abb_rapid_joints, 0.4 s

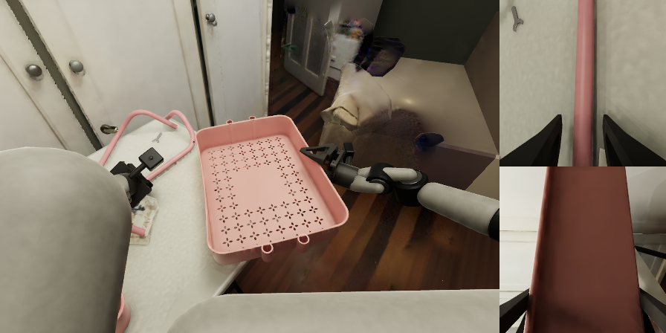R joints -21 51 -42 -92 122 28 -26, 539 -85 69, 55 83 -6, -2 -7 -100, 74. L joints -21 77 -43 -109 30 19 6, 524 356 22, 74 -2 -67, -50 -69 -53, 35. Torso joints 484. Base. Camera 65 58 530, 71 0 -71, -1 -100 -2
T_ROB_R: MoveAbsJ [-21.0,50.7,-42.0,-92.0,122.4,28.2,-25.7], vmax, fine, tool0;
T_ROB_R: g_MoveTo 73.6;
T_ROB_L: MoveAbsJ [-20.8,77.0,-43.3,-109.3,30.2,18.8,5.8], vmax, fine, tool0;
T_ROB_L: g_MoveTo 34.7;
Set_torso [483.6];
Set_base [0.0,0.0,0.0];

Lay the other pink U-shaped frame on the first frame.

T_ROB_R: MoveAbsJ [-19.6,49.4,-39.8,-91.4,122.8,28.3,-25.3], vmax, fine, tool0;
T_ROB_R: g_MoveTo 32.6;
T_ROB_L: MoveAbsJ [-20.8,76.9,-43.3,-109.3,30.2,19.8,5.3], vmax, fine, tool0;
T_ROB_L: g_MoveTo 36.2;
Set_base [0.0,0.0,-0.1];
